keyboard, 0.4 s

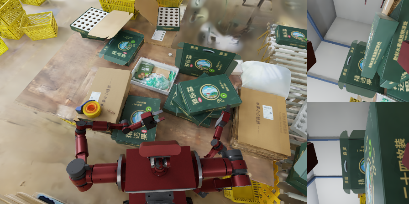R 544 1093 568, 46 0 89, -1 100 1, 92. L 61 1093 523, 92 -15 35, 21 97 -14, 87. Camera 1389, 0 86 50, 100 0 0

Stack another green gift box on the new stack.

R> d12 f54 w9 e2 L> d82 f7 w82 k3 e4 j4 x1
